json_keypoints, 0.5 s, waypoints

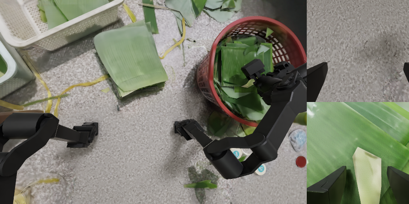R 232 -507 187, 34 -42 -84, -78 -63 0, 46. L -346 237 297, -77 1 -64, 2 100 0, 86. Camera 125 -5 673, 2 -12 -99, 0 -99 12
{"right": {"points": [190.4, -456.7, 287.5, 257.3, -486.6, 186.9, 205.9, -528.1, 186.7]}, "left": {"points": [-253.8, 235.0, 373.5, -344.8, 289.6, 296.5, -347.1, 183.6, 296.9]}}

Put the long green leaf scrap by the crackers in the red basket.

{"right": {"points": [190.1, -456.3, 298.8, 255.8, -487.0, 198.1, 207.0, -526.6, 198.0]}, "left": {"points": [-253.6, 235.0, 373.6, -344.8, 289.6, 296.7, -347.0, 183.6, 297.0]}}
